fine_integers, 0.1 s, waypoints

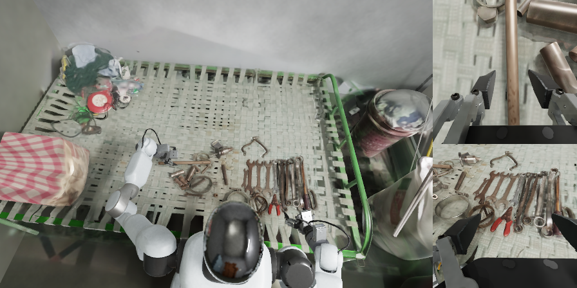R 294 -333 224, 77 22 -60, 28 -96 0, 98. L 589 329 47, 20 -40 -89, -98 -11 -17, 49. Camera -91 39 1403, 52 3 -85, 10 -99 2
29450,-33345,22398,-26697,-3746,-13435,9840,58892,32950,4674,21334,-19804,6497,4897

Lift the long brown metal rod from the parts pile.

29450,-33345,22398,-26697,-3746,-13435,9840,59272,31910,2116,21271,-19798,6450,3274
